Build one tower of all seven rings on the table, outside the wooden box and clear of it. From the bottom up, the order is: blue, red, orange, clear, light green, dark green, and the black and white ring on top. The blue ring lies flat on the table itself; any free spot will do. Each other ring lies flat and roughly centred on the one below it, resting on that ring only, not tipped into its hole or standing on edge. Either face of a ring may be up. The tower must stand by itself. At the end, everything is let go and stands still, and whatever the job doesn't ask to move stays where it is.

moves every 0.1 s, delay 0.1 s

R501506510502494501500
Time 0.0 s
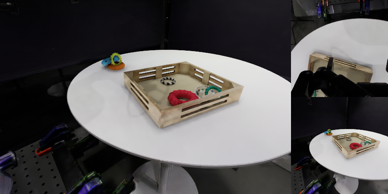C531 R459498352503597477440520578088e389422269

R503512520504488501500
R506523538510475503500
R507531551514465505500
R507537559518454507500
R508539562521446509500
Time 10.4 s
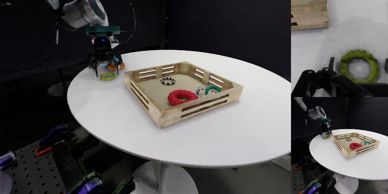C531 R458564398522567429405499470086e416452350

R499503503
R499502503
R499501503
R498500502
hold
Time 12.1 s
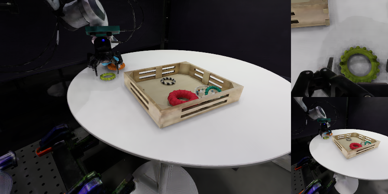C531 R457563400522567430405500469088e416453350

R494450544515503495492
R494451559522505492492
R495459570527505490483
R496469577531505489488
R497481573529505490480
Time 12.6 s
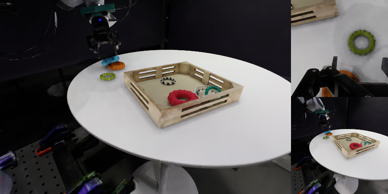C531 R456547419526580445404514476072e415449347

R499489565526505491489
R502496551519503493484
R504500540514502494493
R506506528509501495494
R507511519506500496500
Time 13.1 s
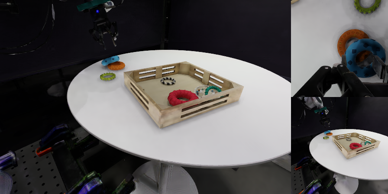C531 R455543439530590467405528488049e414449347

R507510513503499497500
R507507509502498497500
R507504508501498498500
R507501508501498498500
R507501507501498498500
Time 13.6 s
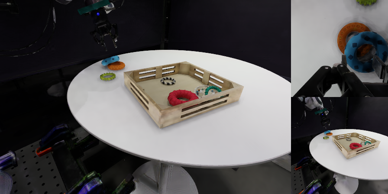C531 R455545441531590469405529490049e414450348

R506501507501498498500
R506501506
R505501504
R503501502
hold
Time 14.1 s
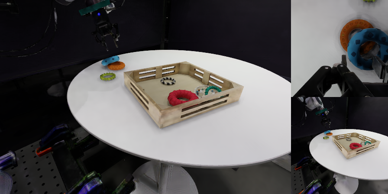C531 R456545443532590471405531489049e414451349

hold
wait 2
R503508496501499501500
R507517493502498502500
R509525490502499502500
R509529486
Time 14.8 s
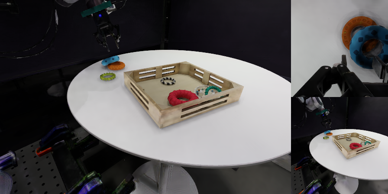C531 R458548444533590473406531488049e414451349

R507525486
R505520487
R502514489
R501510491
R501508491
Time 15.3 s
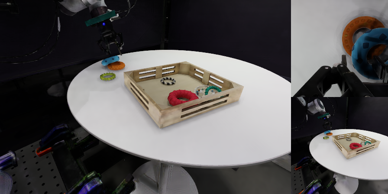C531 R461556441532591473405530488049e415452349

R501508492
R501506492
R500504493
R500503494
R499502494
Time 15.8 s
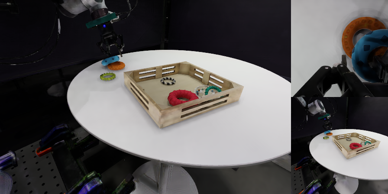C531 R461558440532591473405530488049e415452349

R499502494
R499502494
R499501494
R499500495
R498498497
R497497498
R497497499
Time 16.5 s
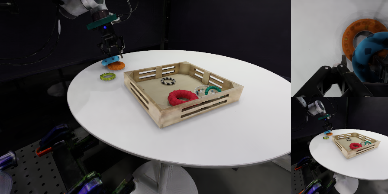C531 R462559439532591473405530488049e416451349

R497498499
R498499499
hold
hold
hold
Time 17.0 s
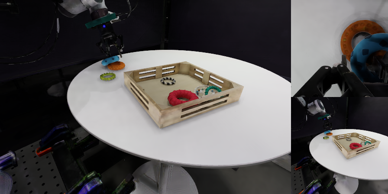C531 R461558439531591473405529488049e416450348

hold
R500501501500500500460
R500501501500500500460
R500501501500500500460
R501501501500500500465
R501500501500500500470
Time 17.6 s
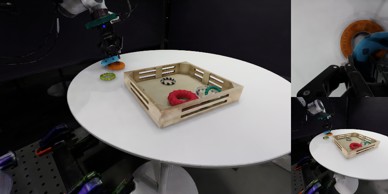C531 R461558439531591473405529488030e416450348

R501500501500500500471
R499491502500500500471
R497481504
R502471503502500502490
R507463500503500505490
R527467490506500510490
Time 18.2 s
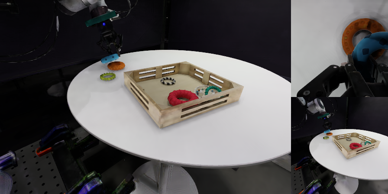C531 R461554440531592475405529489029e417449346

R543475480509499515490
R560489470512499519490
R569500464514499520490
R568510463513498519490
R562515466513498517490
